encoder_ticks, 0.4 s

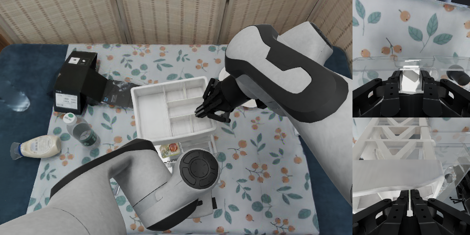R joints 15 6 -11 -125 45 119 13, 514 -83 230, -9 60 -79, -99 -16 -1, 3. L joints -4 6 -35 -148 19 155 70, 348 -43 98, 9 3 -100, -16 99 1, 29. Camera 226 -13 864, 39 0 -92, -2 -100 -1
2215,2118,1927,626,2562,3398,2194,3,2000,2115,1645,363,2261,3809,2841,29

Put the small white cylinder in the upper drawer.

2215,2125,1927,626,2555,3395,2195,0,2006,2079,1627,357,2196,3806,2883,0
